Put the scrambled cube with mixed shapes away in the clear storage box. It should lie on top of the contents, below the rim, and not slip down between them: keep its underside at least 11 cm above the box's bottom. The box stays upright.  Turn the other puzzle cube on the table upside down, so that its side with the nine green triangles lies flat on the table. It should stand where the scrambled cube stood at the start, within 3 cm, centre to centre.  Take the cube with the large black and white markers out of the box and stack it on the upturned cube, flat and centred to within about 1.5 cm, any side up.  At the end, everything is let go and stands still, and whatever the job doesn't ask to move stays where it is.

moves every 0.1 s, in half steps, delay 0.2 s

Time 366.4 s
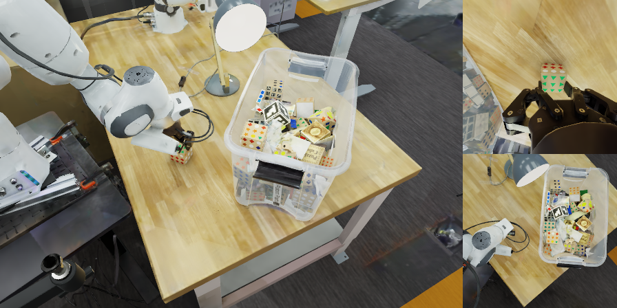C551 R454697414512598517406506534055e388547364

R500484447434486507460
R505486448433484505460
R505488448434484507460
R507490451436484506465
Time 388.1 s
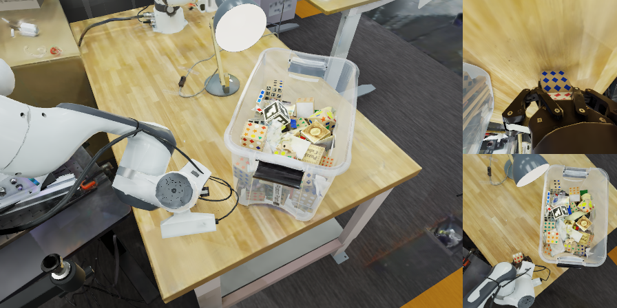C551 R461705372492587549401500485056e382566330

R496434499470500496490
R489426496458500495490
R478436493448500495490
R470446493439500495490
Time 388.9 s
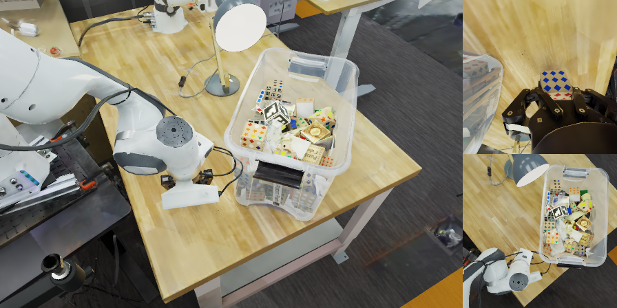C551 R465698373497598520401500485056e384552347

R475470479436504490490
R477470481438504489490
R477472481438504489490
R476472477437504492490
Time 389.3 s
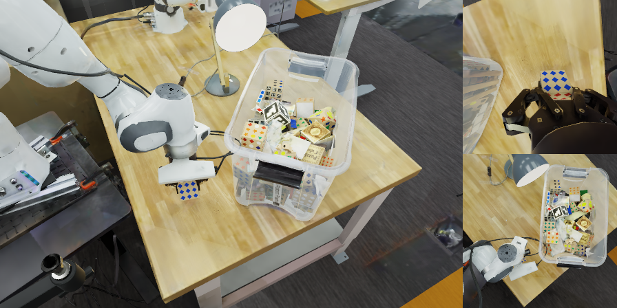C551 R464697372501599487401499484056e387547364

R478472476437506492490
R486470474438506489490
R490472476438506489490
R493476477438504489490
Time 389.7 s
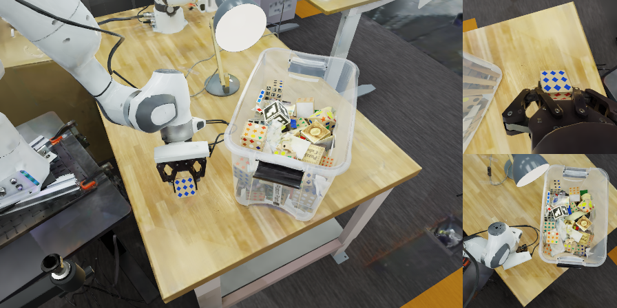C551 R462697371506591458401499484056e390546376

R493484479441504491490
R494492481441504493490
R494502481447504493490
R496510482452504495490
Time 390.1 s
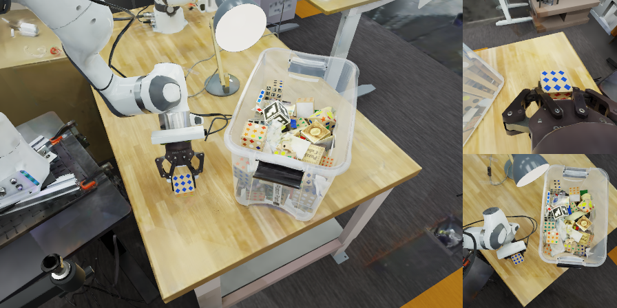C551 R462694370510573433401500485056e393548384

R496520482462504496490
R496528482470506496490
R496534482479506499490
R496536482485506499490
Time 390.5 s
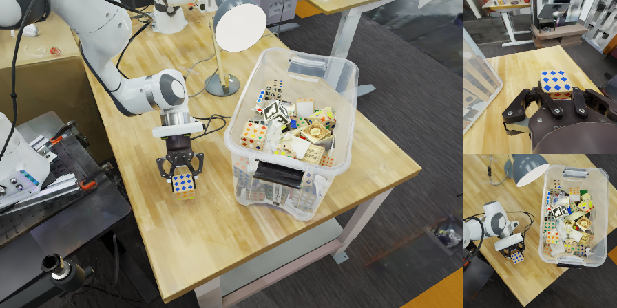C551 R462696369513556418401500485056e400556391

R494532483492504500490
R493526485494504501490
R491514486494504501490
R490510490
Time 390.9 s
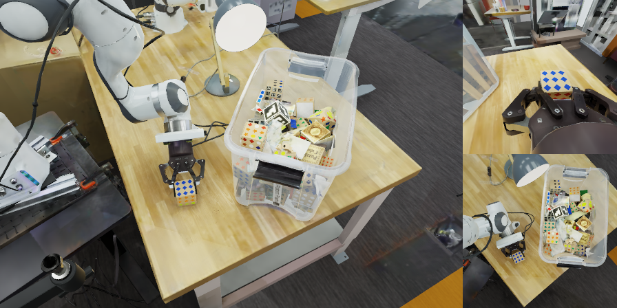C551 R462702369513552415401501485056e405562394

R490510490
R490510490
R490510490
R488510491
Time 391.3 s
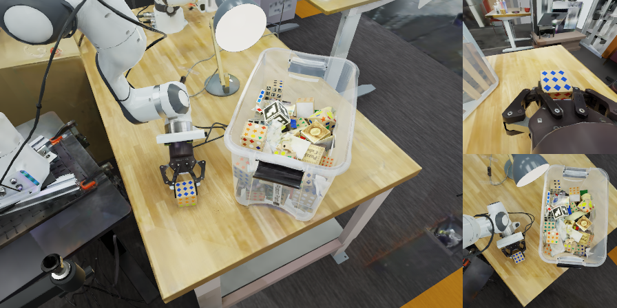C551 R462703368513550414401500485056e406564394

R488510491
R488510491
R488510491
R488510491
R488508491500504502533
R488508491500504502533
R488508491500504502533
R490506492500504502524
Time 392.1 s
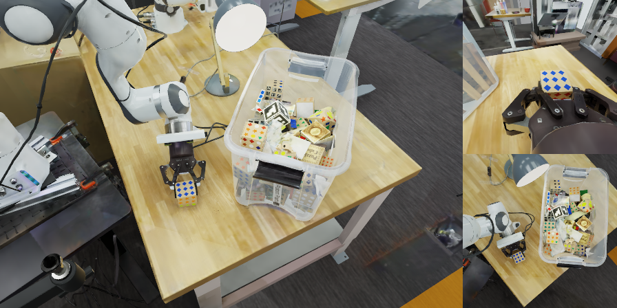C551 R462703368513550414401500486060e407564394

R492486494500502502515
R495468497500502500506
R498430498
R496396501502504500500
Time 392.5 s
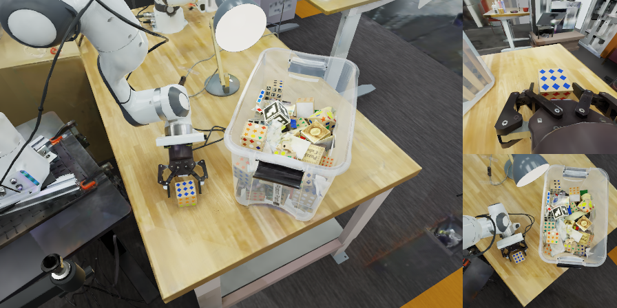C551 R462705367512550414401500487088e407565394

R492366502507512496500
R486348503514518497500
R482352502521526493500
R478362503526532490500
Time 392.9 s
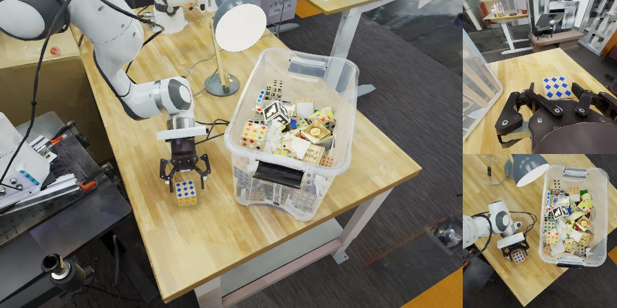C551 R464696368510551415401504491088e403559393

R478378503532536487500
R479392507536538486500
R481400508537538483500
R482404510537538483500
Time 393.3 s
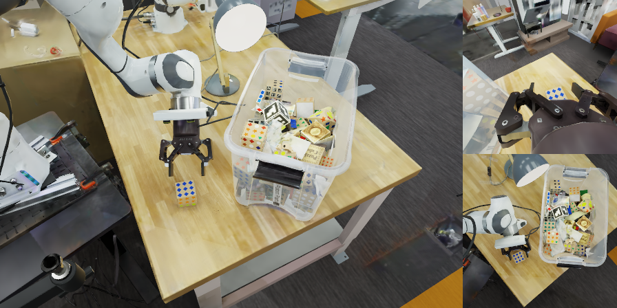C551 R465678368500560420401513510088e393548389

R486404511537538483500
R489404513537538481500
R491402514537536481500
R493402516535536482500
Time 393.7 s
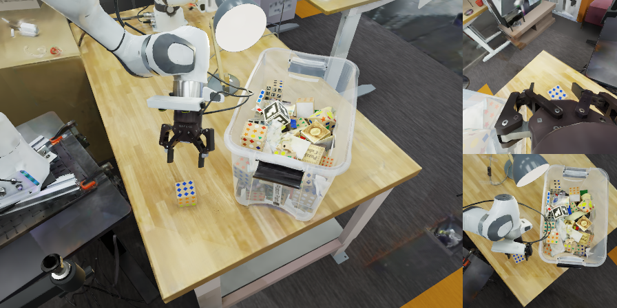C551 R465665369491574433408519534088e383540386

R494404518535536482500
R496404517536536479500
R498406519536536479500
R498406517536536479500
